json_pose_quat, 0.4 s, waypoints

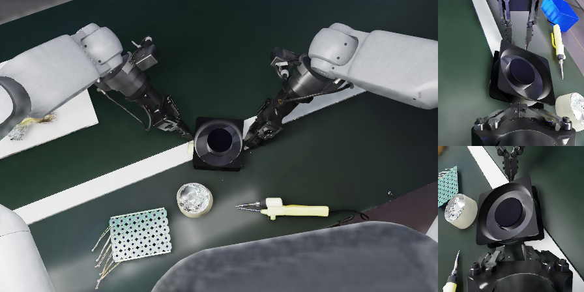R 387 -114 20, -31 59 -75, 84 -20 -50, 29. L 418 14 19, -50 -54 -68, -85 16 50, 0. Camera 110 1 954, 28 -5 -96, -16 -99 0
{"right": {"position": [0.387, -0.114, 0.020], "rotation": [0.353, -0.774, -0.524, -0.040], "gripper": 0.029}, "left": {"position": [0.418, 0.014, 0.019], "rotation": [0.402, 0.647, -0.648, 0.012], "gripper": 0.000}}

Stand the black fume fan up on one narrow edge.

{"right": {"position": [0.393, -0.101, 0.029], "rotation": [0.360, -0.769, -0.525, -0.053], "gripper": 0.028}, "left": {"position": [0.415, -0.001, 0.026], "rotation": [0.411, 0.638, -0.652, 0.017]}}
